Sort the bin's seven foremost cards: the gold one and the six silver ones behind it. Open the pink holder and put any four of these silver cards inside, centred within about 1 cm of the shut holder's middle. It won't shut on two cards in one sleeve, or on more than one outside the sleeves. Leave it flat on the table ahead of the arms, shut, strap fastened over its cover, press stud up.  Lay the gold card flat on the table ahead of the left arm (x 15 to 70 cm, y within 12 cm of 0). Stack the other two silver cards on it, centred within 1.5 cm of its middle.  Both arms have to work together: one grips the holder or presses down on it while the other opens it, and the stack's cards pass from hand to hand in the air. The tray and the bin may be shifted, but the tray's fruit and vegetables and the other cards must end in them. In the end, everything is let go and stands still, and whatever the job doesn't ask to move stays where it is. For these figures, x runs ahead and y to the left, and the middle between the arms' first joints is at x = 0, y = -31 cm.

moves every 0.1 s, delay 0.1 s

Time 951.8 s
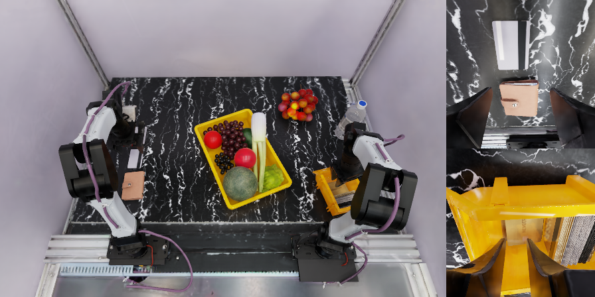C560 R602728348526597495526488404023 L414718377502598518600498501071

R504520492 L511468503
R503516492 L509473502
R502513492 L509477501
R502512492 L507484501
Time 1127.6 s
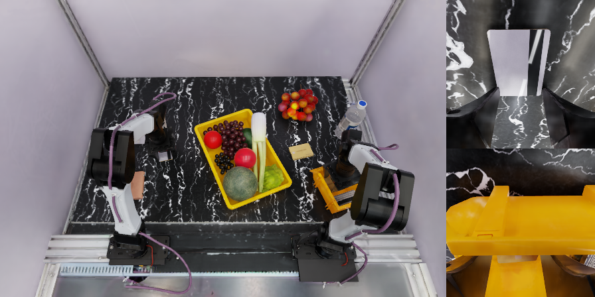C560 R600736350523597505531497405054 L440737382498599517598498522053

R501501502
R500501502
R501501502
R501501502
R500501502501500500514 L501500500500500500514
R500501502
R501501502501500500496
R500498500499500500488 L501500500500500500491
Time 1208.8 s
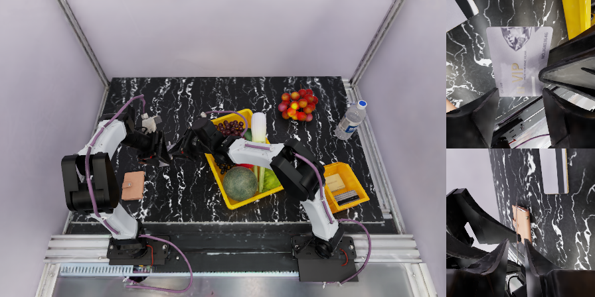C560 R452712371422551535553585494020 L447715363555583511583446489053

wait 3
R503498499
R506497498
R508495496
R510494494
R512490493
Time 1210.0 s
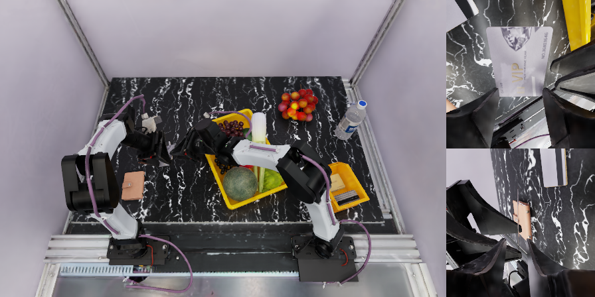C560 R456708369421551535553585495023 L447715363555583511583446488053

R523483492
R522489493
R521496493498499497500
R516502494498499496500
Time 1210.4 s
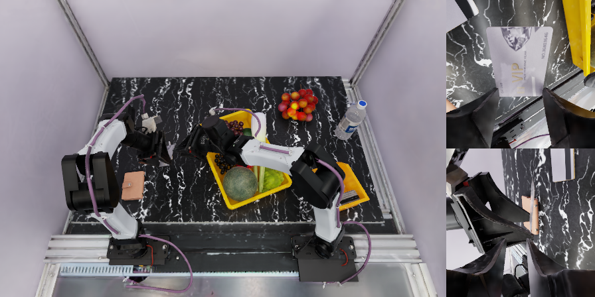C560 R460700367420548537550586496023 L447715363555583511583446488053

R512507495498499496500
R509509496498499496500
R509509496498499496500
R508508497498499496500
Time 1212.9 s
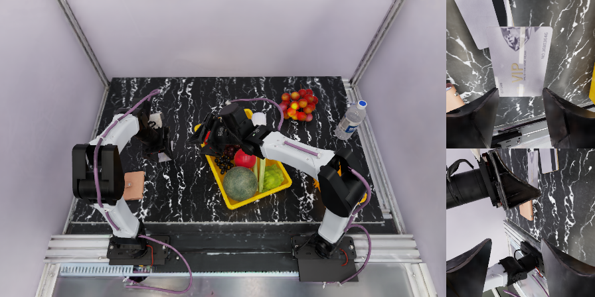C560 R475691367423554534555583493059 L445723372526596514596473506053

R496490504502500502500 L488511523502487517500
R497495502 L489509521502489516500
R498499501 L490508519502490514500
L492506516503491513500
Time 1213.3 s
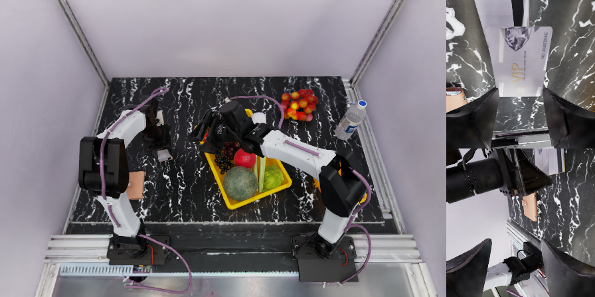C560 R474689368422552535553584495059 L443726377511598514598487515053

L493505514502492511500
L494504510502494509500
L495502508503495506500
L495501504502497505500
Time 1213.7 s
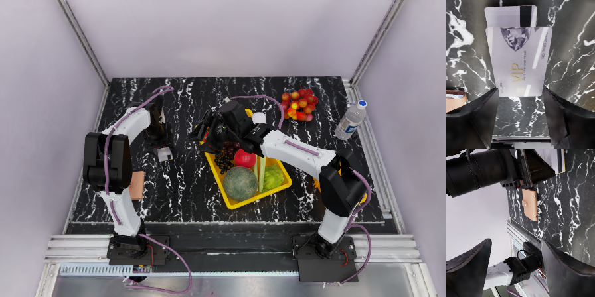C560 R474689368422552535553584495059 L442728380503599515598494520053

L496500503502497504500
L497500503502498503500
L497500503502498503500
L498500503502498503500
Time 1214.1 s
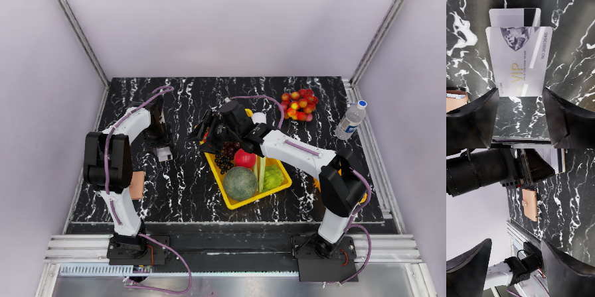C560 R474688368422552535553584495059 L441728380501599515598496521053

L499500503
L499500502
hold
hold
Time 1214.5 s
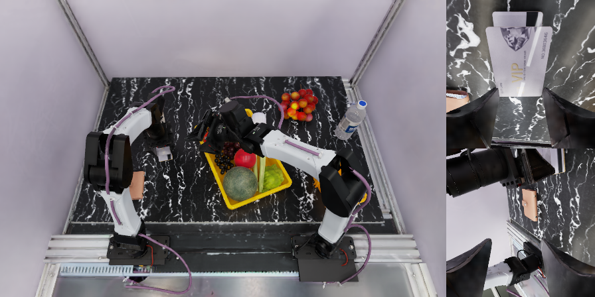C560 R474688368422552535553584495059 L441728381498599516597498523053

hold
hold
hold
hold
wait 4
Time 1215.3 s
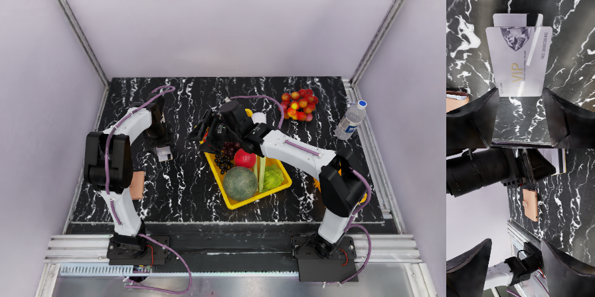C560 R474688368422551535553585495059 L441728381498599516597498523053

hold
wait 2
L501504500
L501509500
L501513501
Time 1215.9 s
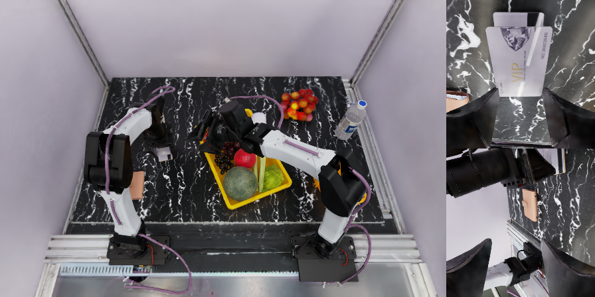C560 R474689368422552535553584495059 L441729381498599516597498523053

L501515502
L501516503
L501518503
L501517503
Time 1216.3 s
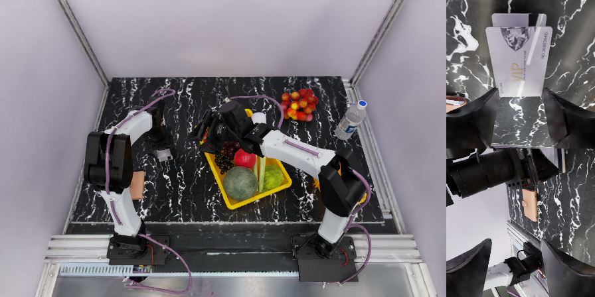C560 R474689368422552535553584495059 L441731380498599517597498523053

L501516503
L500516502
L500517500
L500515499
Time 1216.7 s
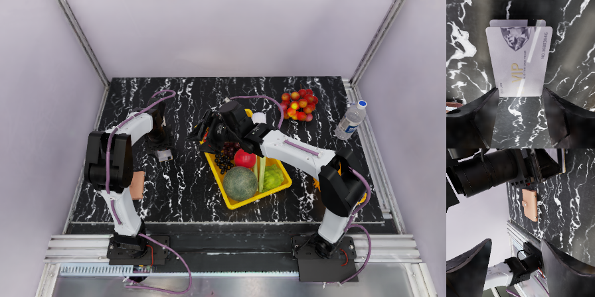C560 R474689368422552535553584495059 L441733381498598519597497523053

L501513499
L501511499
L500511499
L500511499
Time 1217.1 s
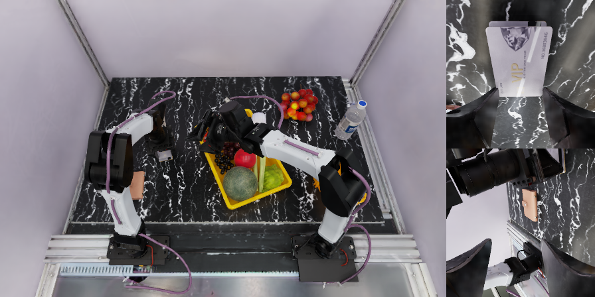C560 R474689368422552535553584495059 L441734381498598519597497523053

L500511499497501500500
L500509498
L500505499
hold
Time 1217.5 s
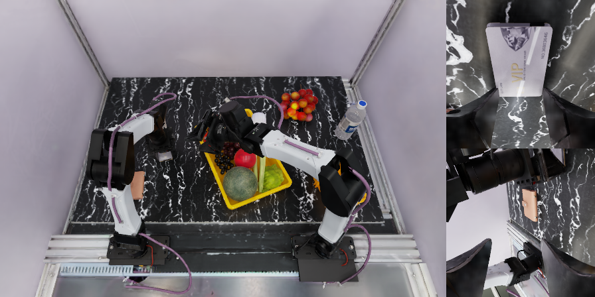C560 R474689368422552535553584495059 L441737381498599516597498523053

hold
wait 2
L500500500
L500501501
hold
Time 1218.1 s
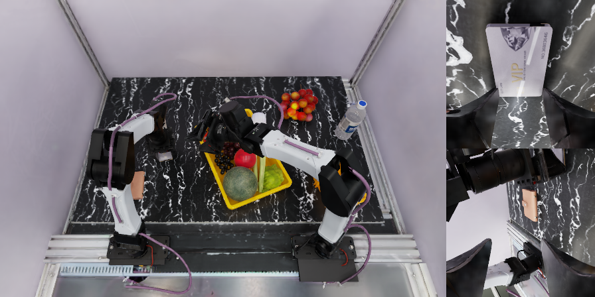C560 R474689368422552535553584495059 L441737381498599516597498522053

hold
L500501500500500500514
hold
L500501499500500500496
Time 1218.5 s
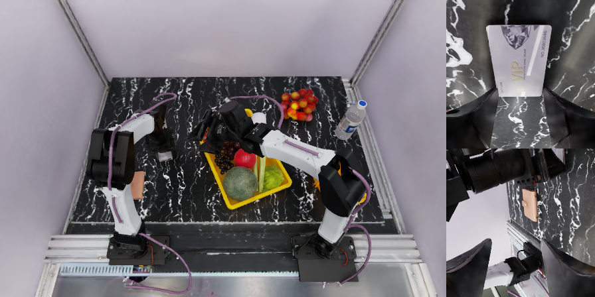C560 R474689368422552535553584495059 L441737381498599517598498522065

L500501499500500500487
L500501499499500500490
hold
hold
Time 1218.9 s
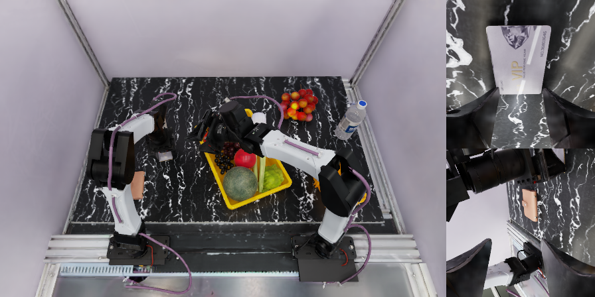C560 R474689368422552535553584495059 L441737381498599517598498522054

hold
L500500499499500500504
hold
hold
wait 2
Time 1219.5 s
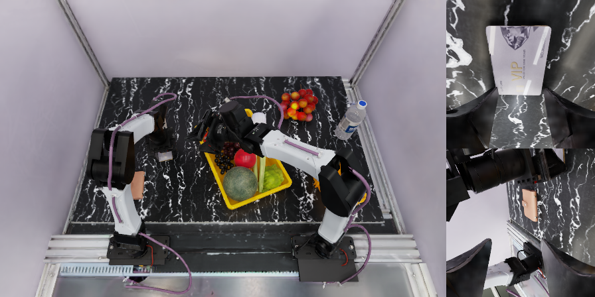C560 R474689368422552535553584495059 L441737381498599517598498522056

hold
L500500499500500500505
L500500500500500500506
L500500500
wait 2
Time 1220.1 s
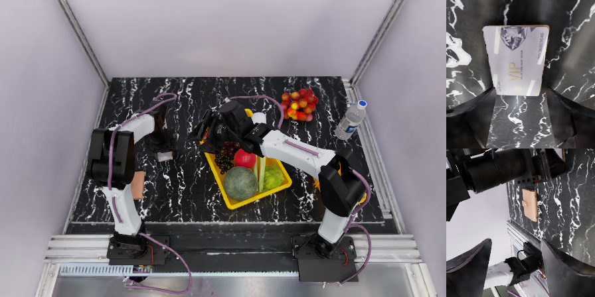C560 R474689368422552535553584495059 L441737381498599516598498522061

hold
hold
L500500500500500500505
L500500500500500500505
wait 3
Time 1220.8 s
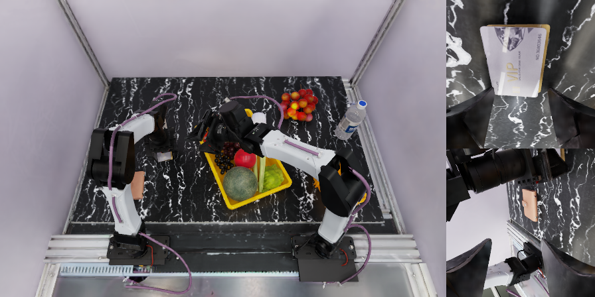C560 R474689368422552535553584495059 L441737381498599516598498522066

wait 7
L500495501
L500492500
L500484500
L500476501
L500469503502500500505
L500464504503500499505
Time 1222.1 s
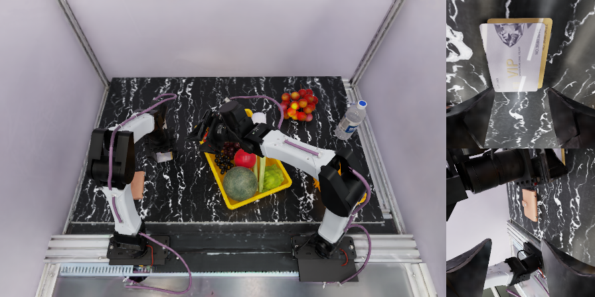C560 R474689368422552535553584495059 L441736380498599514598499522066

L500465503503500499505
L500464503504500499500
L501470503504500499500
L501475503505500499500
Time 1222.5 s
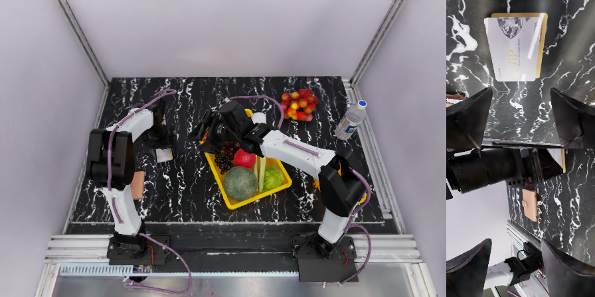C560 R474689368422552535553584495059 L441731380498599512598499522071

L501480502504500499500
L501482503505500499500
L501482504505500499500
L501482505506500499500
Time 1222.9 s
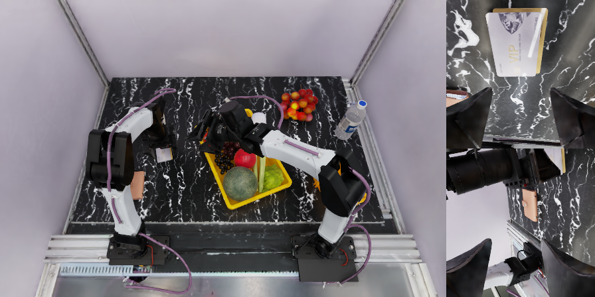C560 R474689368422552535553584495059 L441730380498599512598500522071

L501483505505500499500
L501488505504500499500
L501496503
L501502500
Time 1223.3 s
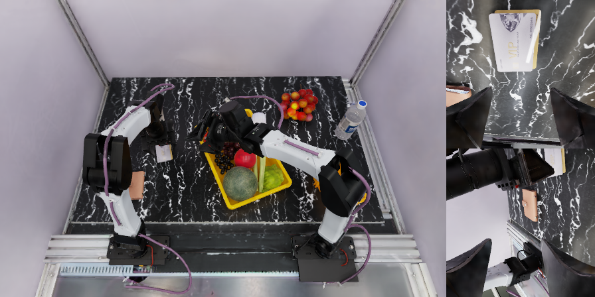C560 R474689368422552535553584495059 L441725381498599517598498522071

L500504499
L500504499
L500504499
L500504499
L500504499
L500504499
L500503499
L499503499
L500504499
R506498500500500501500 L498497498
R512496501500501502500 L496491497
R520493500500501504500 L494480496499500500506
R528490500500502505500 L492470496499500500506
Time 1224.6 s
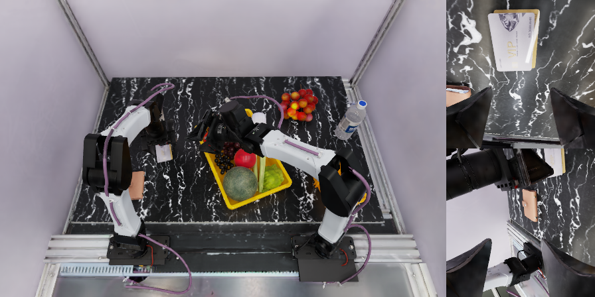C560 R474689368422552535553584494059 L441724381499599516598498522072

R536484498500502507500 L490461498501500500507
R537476496501501509500 L490457498
R541475496502501510500 L490457494502500500505
R544478496502502510500 L491458493
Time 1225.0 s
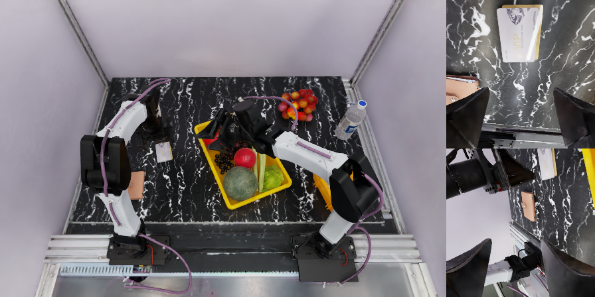C560 R484687370421549538550586491059 L439717381499599515598498522079

R548484496501503510500 L492461493
R550488497501503511500 L492464493
R551492498501504511508 L493469493
R551494499501504512508 L493471493
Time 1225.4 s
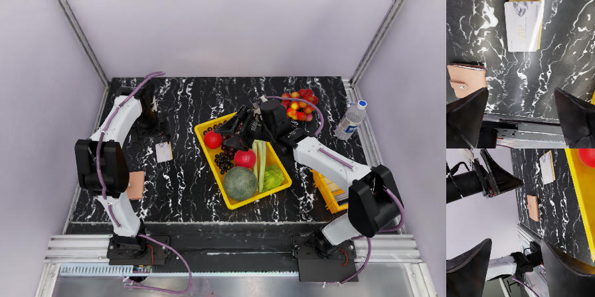C560 R499683371421542544542590489060 L437709380499599515598498522081

R549495499502505511509 L495477495
R547494499503504511500 L496481496
R543494498503504511506 L497484497
R541494498504504510500 L497485498
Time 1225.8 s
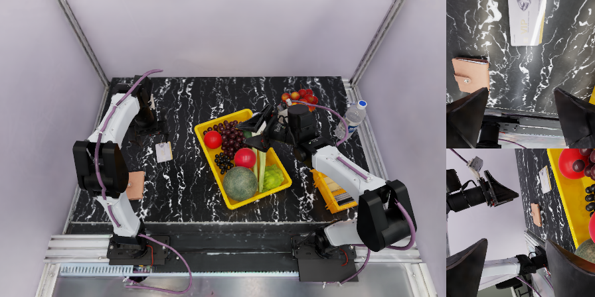C560 R516683374422535552532594486070 L436707379499599514598498522081

R538496497504504509506 L497485499503499500500
R537497496504504509500 L497485500503499500500
R534497496504504508505 L498486501503499500500
R532497495504504508500 L499490501
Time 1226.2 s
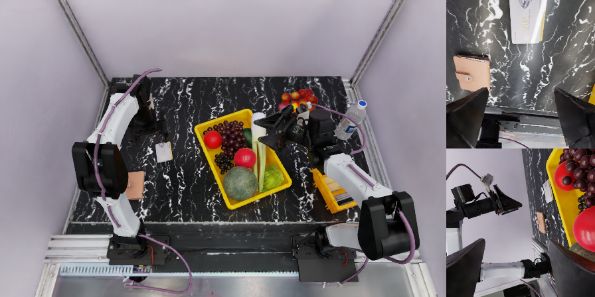C560 R529683376424527560523596485076 L436704378499599515598498522081

R529497495504503507500 L499497500
R527497495504503507500 L500502499
R524498495503503506505 L500503500
R522499495503502505505 L500503500
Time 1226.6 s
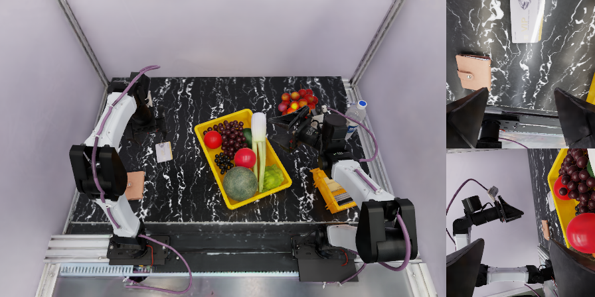C560 R539682378428521566516598486078 L436702378499599517598498522081

R519499494503502505505 L500503500
R518499494503502504500 L500503500
R515500493502501504500 L500503500
R514500493502501503500 L500503500
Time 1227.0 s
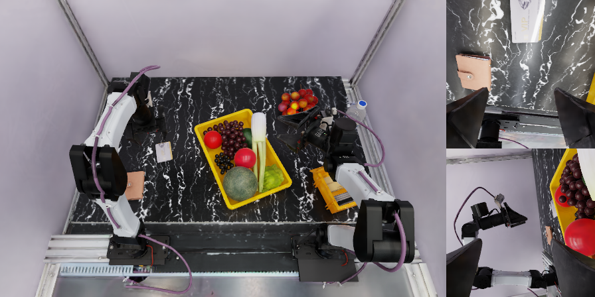C560 R546682379431517570512599488083 L436702378499599517598498522081

R508500492502500503500 L500503500
R504502491 L500503500
R500502491 L500503500
R500502492 L500503500
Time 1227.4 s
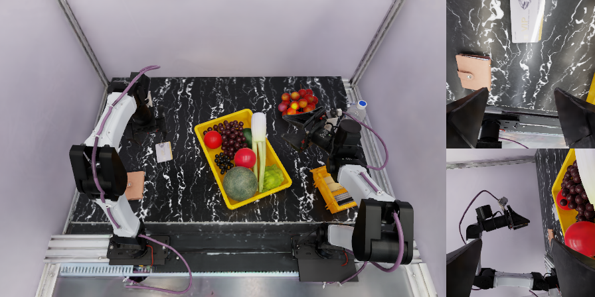C560 R549681379432515572509599489083 L436702378499599517598498522081

R500502492 L500503500
R500503492 L500503500
R500503493 L500503500
R500502496 L500503500
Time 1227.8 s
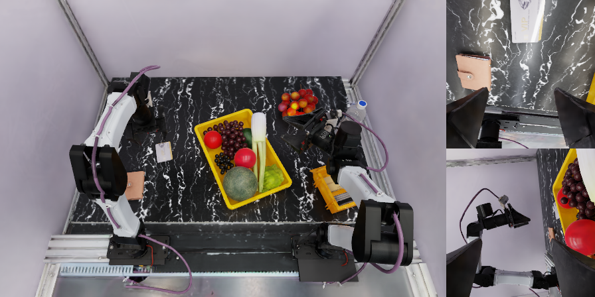C560 R549682378431514571509599489083 L436702378499599517598498522081

L500503500
L500503500
L500503500
L500503500
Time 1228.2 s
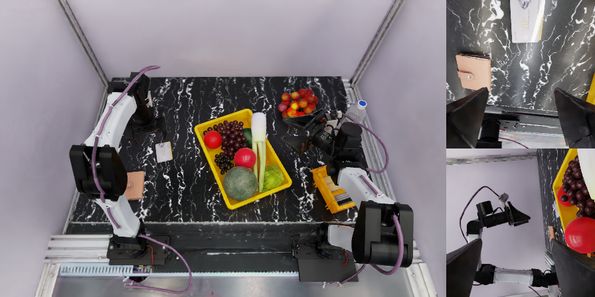C560 R549682377430513571508599490083 L436702378499599517598498522081

L500502500
hold
hold
hold
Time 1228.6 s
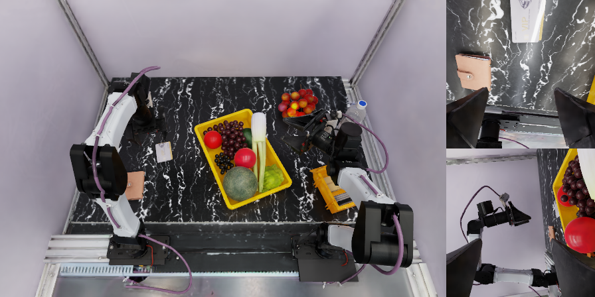C560 R549682377430513571508599490083 L436703378499599516598498522081

hold
hold
hold
hold
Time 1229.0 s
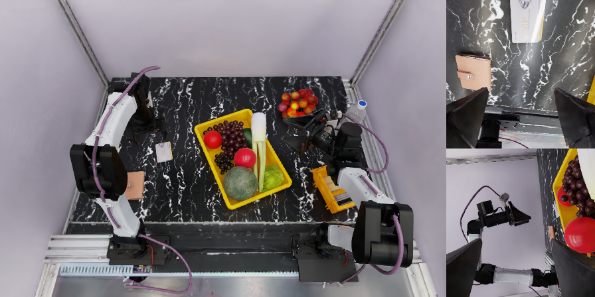C560 R549682377430513571508599490083 L436703378499599516598498522081

hold
hold
hold
hold
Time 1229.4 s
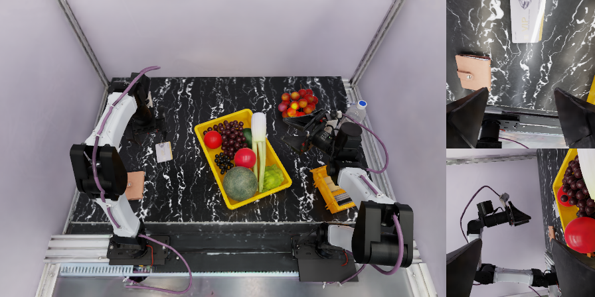C560 R549682377430513571508599490083 L436703378499599516598498522081

hold
hold
hold
hold
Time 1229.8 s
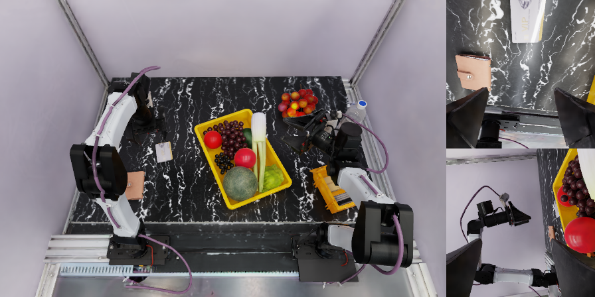C560 R549682377430513571508599490083 L436703378499599516598498522081

done
